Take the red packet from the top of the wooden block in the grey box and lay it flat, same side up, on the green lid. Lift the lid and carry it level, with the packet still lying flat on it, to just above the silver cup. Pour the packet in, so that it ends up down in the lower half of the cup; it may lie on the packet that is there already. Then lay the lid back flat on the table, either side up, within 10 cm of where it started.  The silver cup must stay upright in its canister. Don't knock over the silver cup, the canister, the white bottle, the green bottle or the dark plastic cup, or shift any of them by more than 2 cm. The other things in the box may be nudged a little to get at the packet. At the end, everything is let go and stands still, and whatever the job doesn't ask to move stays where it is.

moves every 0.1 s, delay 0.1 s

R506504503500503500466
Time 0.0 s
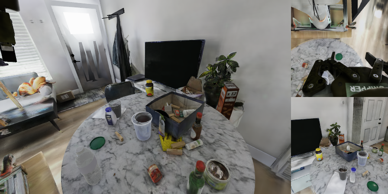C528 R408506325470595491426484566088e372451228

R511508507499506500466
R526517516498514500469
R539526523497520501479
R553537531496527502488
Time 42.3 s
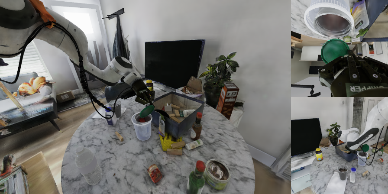C528 R505581368547556432582500557002e407484332

R500501498
R500501498
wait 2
R497499499503500503497
R495496500507500505497
R484495501515497511497
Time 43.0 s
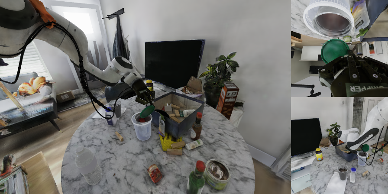C528 R505581368547556432582500557002e407483332

R473494501522495516497
R450497500526490523497
R430500498529485527497
R410511498527480529497
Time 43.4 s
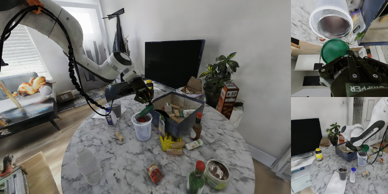C528 R502581370545571445578498562002e407473325

R397519496526476529497
R393528495523474528497
R396533494521474527497
R403537494518475527497
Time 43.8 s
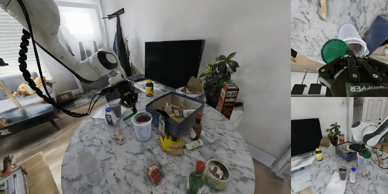C528 R476589371534590473562500579002e405457309

R411539495516476526497
R418540497514477526497
R424540499513477525497
R430540501511478524497
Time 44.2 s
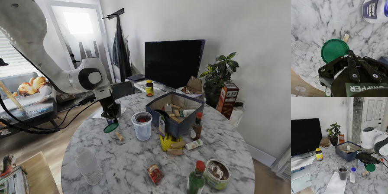C528 R446604369511599492539503592002e406453304

R437541503510479522497
R451543505508482518497
R463545506506486514497
R480542507505491509497
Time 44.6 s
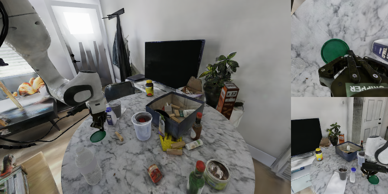C528 R425617368489599499518503598002e410457308

R492538510504496506497
R500529513503499503497
R504522514503500502497
R505513514503501502497
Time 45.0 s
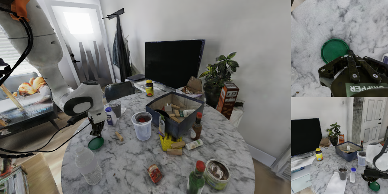C528 R420628366484599499511503599002e416464314

R505507514503502501497
R505505512503502501497
R504505511503502501497
R504505510503502501497
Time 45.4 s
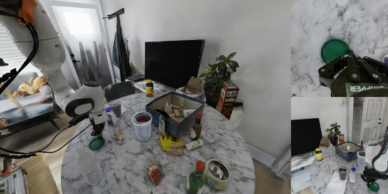C528 R420629367483599500511502599002e417465316

R504505510502502501497
R504505508
R504505505
R502505502
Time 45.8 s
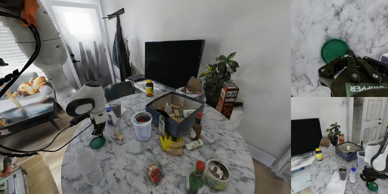C528 R421629369483599502512500599002e418466316

R501505500
R501505499
R501505499
R501505499
R501505499
R501505499
R501505499
R501505499
R501505499
R501505499500500500514
R501504499500500500513
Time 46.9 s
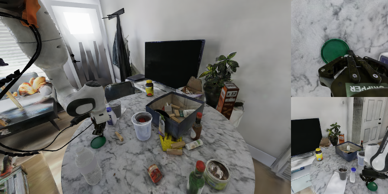C528 R421629370483598502512500599003e418466316

R501502499500500500511
R500500496
R501494494
R502487494
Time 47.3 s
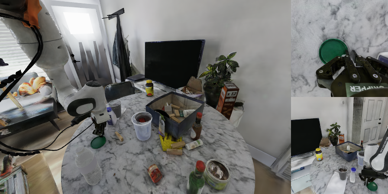C528 R421629371483598503512499599015e418466316

R512472494499505501484
R522456493499510501484
R540437492499518502488
R552421492500524503500
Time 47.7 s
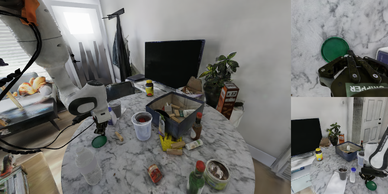C528 R425626371483598504517499598001e418464314

R560411491500528503500
R562407489500530503500
R562412488501533503500
R562419489501535504500
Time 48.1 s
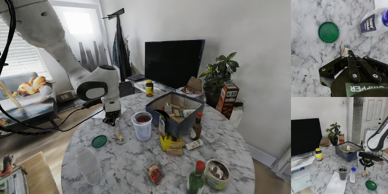C528 R447607371483598510544499590000e418455302

R567436488501539504500
R573451489501543504500
R573468490501544504500
R571480493502545505500
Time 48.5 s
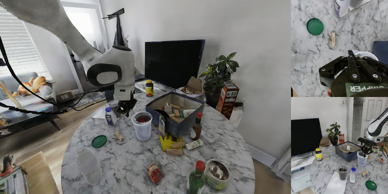C528 R471590368487597518575497566000e419450292

R554487497502536505500
R540492501501528504500
R520493504501518503500
R506492505501510502500
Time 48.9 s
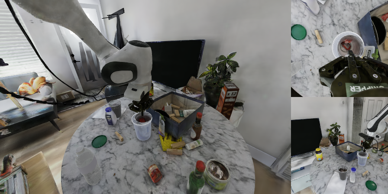C528 R490589366492597524593499536000e423452293

R499490505501506502500
R497489504501504501500
R497488503501503501500
R496488503
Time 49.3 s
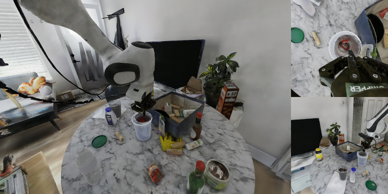C528 R491589366493597524595499531000e424453294

R496489502
R494490501
R494492500
R494494498
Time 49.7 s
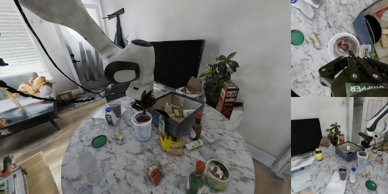C528 R492587368493597525596499529000e424452294

R495497496
R497500495
R498502495
R498502497
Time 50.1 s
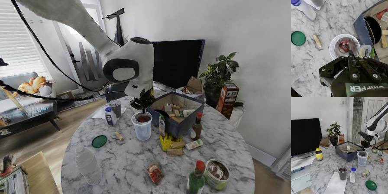C528 R491586368492596525596500529000e423452293

R499501498
hold
hold
hold
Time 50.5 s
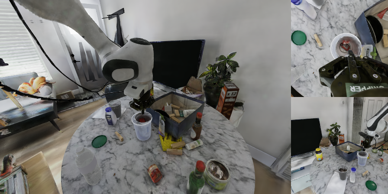C528 R490586367492596525596500529000e423452293

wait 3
R500504503498500498500
R500507506497500497500
R499514513494500494500
R499522518492501491500
R499529519492501491500
R500534518493501492500
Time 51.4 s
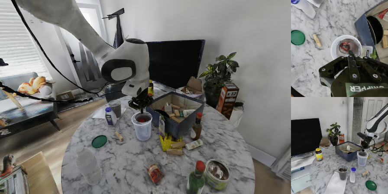C528 R488588370497598521595497530000e422452295

R504534513495501495500
R508533510497501496500
R511528508498501497500
R511524509
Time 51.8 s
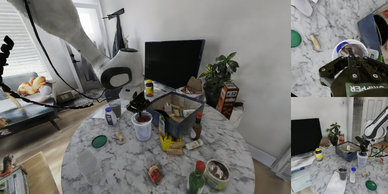C528 R486596372501599516595494531000e422455300

R510519510
R508515511
R507512511
R506510510
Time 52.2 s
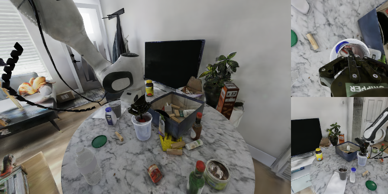C528 R487599372502599515595494530000e423457303

R506508510
R505508510
R505508510
R505508509
R505508508
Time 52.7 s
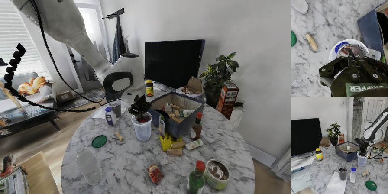C528 R487600373502599515595493530000e424458304

R504506506
R503504503
R502501501
R501499499
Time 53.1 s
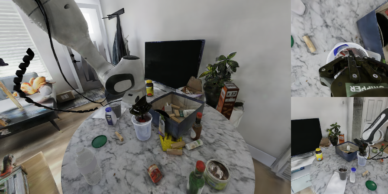C528 R488602375503599515595493530000e425460306

R500497498
R500497498
R499498498
R498498499
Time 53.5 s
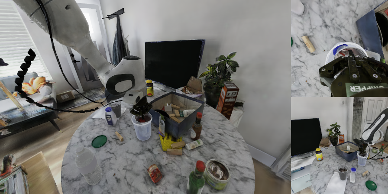C528 R489602375503599515595493529000e425460306

R498498499
R498498499
R498498499
R499498498
R498499498
R498501498
R497504498
R496508498
R496509497
R497510497
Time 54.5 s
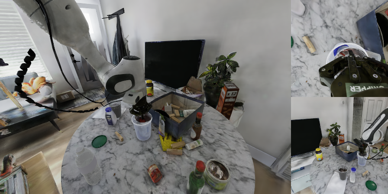C528 R488603375503599515595493530000e425460306

R499508498
R500507498
R501507497
R502507495
R503507491
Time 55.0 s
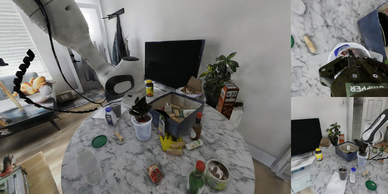C528 R488603374502599515595493530000e425460306

R503507488
R503507486
R503506485
R502504485
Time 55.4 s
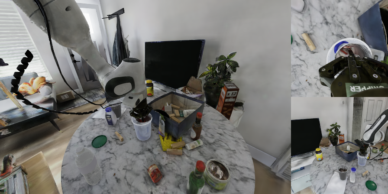C528 R489604371503599515595493529000e426460305

R501503486
R500501488
R499499491
R498490495
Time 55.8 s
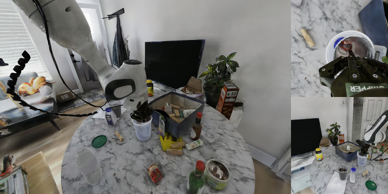C528 R490605368503599515595493529000e427460304

R497482498
R497472499501500501500
R495465498501499502500
R496461495503499506500
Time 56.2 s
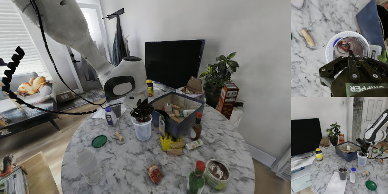C528 R491601369503599517595492529000e426458302

R497458493506499508500
R498465492507499509500
R498472492507499509500
R496484494504499507500
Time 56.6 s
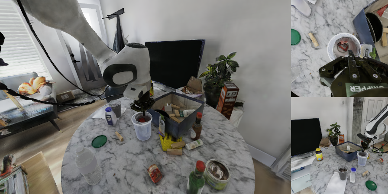C528 R491589368497598522596496528000e423453295

R494493498502499504500
R493499500501499503500
R493502501
R494502500
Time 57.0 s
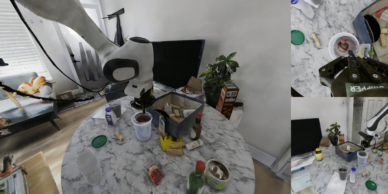C528 R491586367494597524596499528000e423452292

R496502499
R497501499
R499501499
hold
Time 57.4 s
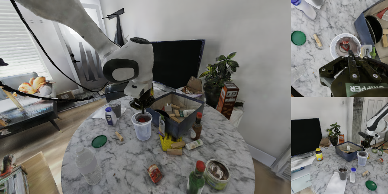C528 R490586367492597525596500529000e423452292

hold
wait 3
R499504503499500498500
R498507506497500496500
R496515513494500493500
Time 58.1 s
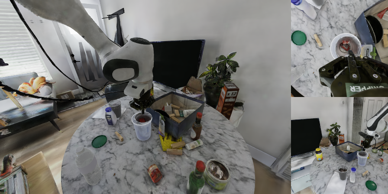C528 R490586367492597525596501529000e423452293

R495523520491500490500
R496530521491501490500
R498533520493501491500
R503532515496501493500
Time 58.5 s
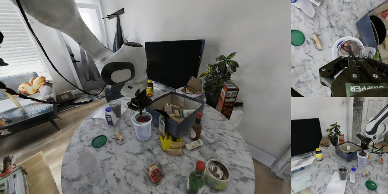C528 R486591371497598518595497530000e422453297

R508529511497501495500
R511524509498502496500
R511519510499502496500
R509516511500502497500
